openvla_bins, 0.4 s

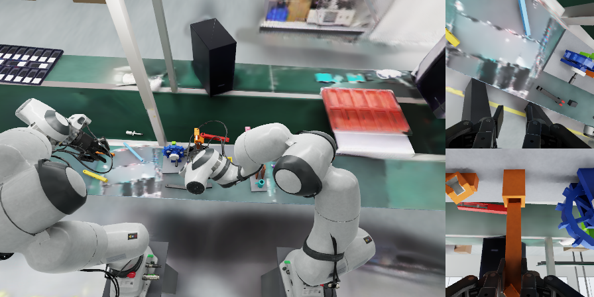R -120 -17 1210, -6 -46 89, -100 3 -5, 21. L -497 40 1049, 39 50 77, 82 -58 -4, 32. Camera 1185, 2 -53 -85

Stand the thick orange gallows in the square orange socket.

129 128 129 128 127 128 2 128 128 128 128 128 128 92
